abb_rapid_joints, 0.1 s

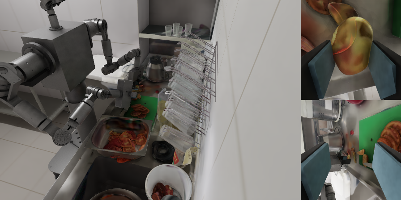R joints 140 -88 21 95 44 -49 -93, 392 39 228, 25 82 -51, 0 -53 -85, 46. L joints -95 -96 106 -122 -4 131 -6, 274 364 55, -9 -10 -99, -23 -97 12, 37. Camera 726 -793 888, -21 75 -63, 96 27 0
T_ROB_R: MoveAbsJ [139.9,-87.5,21.1,95.4,43.9,-49.1,-92.6], vmax, fine, tool0;
T_ROB_R: g_MoveTo 45.7;
T_ROB_L: MoveAbsJ [-94.5,-95.9,106.2,-122.0,-3.6,131.2,-5.6], vmax, fine, tool0;
T_ROB_L: g_MoveTo 37.2;

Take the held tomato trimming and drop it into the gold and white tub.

T_ROB_R: MoveAbsJ [139.9,-88.0,21.3,95.3,44.3,-49.4,-92.4], vmax, fine, tool0;
T_ROB_R: g_MoveTo 45.6;
T_ROB_L: g_MoveTo 26.3;
